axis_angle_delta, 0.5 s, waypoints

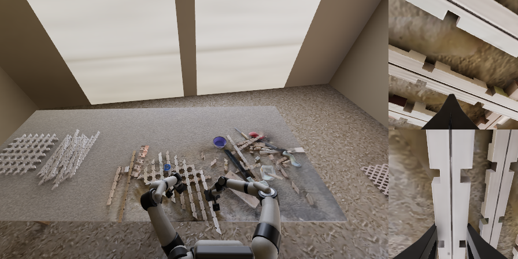R 371 1 52, -4 18 -98, -21 96 18, 25. L 447 212 38, 5 -8 -100, 78 63 -1, 0. Camera -64 74 1239, 69 2 -72, 0 -100 -3

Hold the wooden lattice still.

right position: 0.3 -0.1 -0.3; rotation: -0.59 -0.69 -0.43 0.9; gripper: 0.0
left position: 0.2 0.0 -0.2; rotation: 0.33 -0.75 -0.58 0.8
